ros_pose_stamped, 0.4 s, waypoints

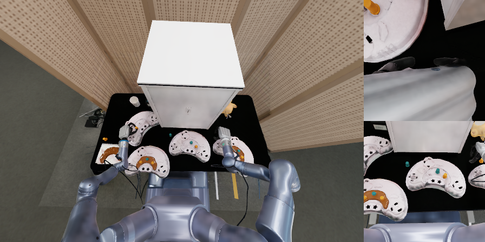R 436 -298 82, 3 37 -93, 96 -27 -8, 33, tips 5 99 112, -7 129 139, -14 88 86, -30 82 72, -47 87 67. L 501 336 48, 45 -60 -66, 84 54 8, 16, tips -14 108 109, -3 124 138, 8 84 88, 24 83 75, 41 91 65. Camera 222 -24 901, 37 -1 -93, 0 -100 2
right_pose: {position: {x: 0.4364, y: -0.2978, z: 0.0822}, orientation: {x: -0.788, y: -0.586, z: -0.124, w: 0.144}}
right_gripper: {position: 0.0331}
right_thumb: {thumb_x: 0.0053, thumb_y: 0.0995, thumb_z: 0.1120}
right_index: {index_x: -0.0067, index_y: 0.1289, index_z: 0.1390}
right_middle: {middle_x: -0.0137, middle_y: 0.0882, middle_z: 0.0857}
right_ring: {ring_x: -0.0295, ring_y: 0.0820, ring_z: 0.0725}
right_little: {little_x: -0.0470, little_y: 0.0873, little_z: 0.0665}
left_pose: {position: {x: 0.5009, y: 0.3358, z: 0.0480}, orientation: {x: 0.454, y: 0.792, z: -0.163, w: 0.376}}
left_gripper: {position: 0.0158}
left_thumb: {thumb_x: -0.0139, thumb_y: 0.1080, thumb_z: 0.1086}
left_index: {index_x: -0.0033, index_y: 0.1241, index_z: 0.1376}
left_middle: {middle_x: 0.0083, middle_y: 0.0841, middle_z: 0.0884}
left_ring: {ring_x: 0.0238, ring_y: 0.0835, ring_z: 0.0748}
left_little: {little_x: 0.0409, little_y: 0.0910, little_z: 0.0651}

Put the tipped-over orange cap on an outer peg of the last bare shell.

right_pose: {position: {x: 0.4698, y: -0.3925, z: 0.0468}, orientation: {x: -0.891, y: -0.413, z: -0.130, w: 0.138}}
right_gripper: {position: 0.0392}
right_thumb: {thumb_x: 0.0054, thumb_y: 0.0998, thumb_z: 0.1112}
left_pose: {position: {x: 0.5009, y: 0.3358, z: 0.0480}, orientation: {x: 0.453, y: 0.791, z: -0.164, w: 0.376}}
left_gripper: {position: 0.0000}
left_thumb: {thumb_x: -0.0139, thumb_y: 0.1079, thumb_z: 0.1088}
left_index: {index_x: -0.0033, index_y: 0.1240, index_z: 0.1376}
